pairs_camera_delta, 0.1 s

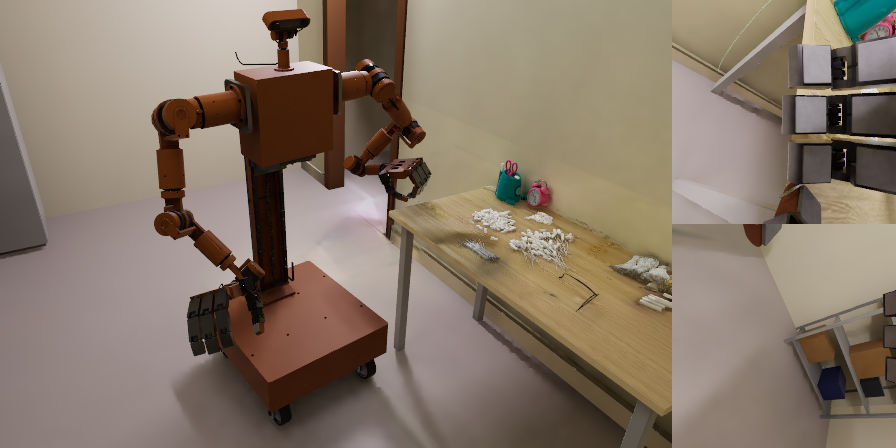R -258 313 1471, 46 89 4, 70 -39 59, 114, tips -129 -30 147, -226 -162 111, -205 -196 107, -176 -221 95. L 323 -106 2249, 21 89 40, 97 -22 -2, 4, tips -136 70 117, -104 76 109, -78 99 109, -56 123 98. Base. Camera 987, 0 -88 -47

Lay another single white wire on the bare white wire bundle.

R: position x=+0 y=+0 z=+0 rotation rx=+0.0 ry=-0.1 rz=+0.1 thumb thumb_x=+0 thumb_y=+0 thumb_z=+0 index index_x=+1 index_y=+0 index_z=+0 middle middle_x=+1 middle_y=+1 middle_z=+1 ring ring_x=+0 ring_y=+0 ring_z=+0 | L: position x=+7 y=-14 z=-23 rotation rx=-0.5 ry=+0.0 rz=-0.1 grip=-1 thumb thumb_x=+0 thumb_y=+0 thumb_z=+0 index index_x=+0 index_y=+0 index_z=-1 middle middle_x=+1 middle_y=-1 middle_z=+0 ring ring_x=+1 ring_y=-1 ring_z=+0 | base forward=+0 left=+0 turn_left=+0.0
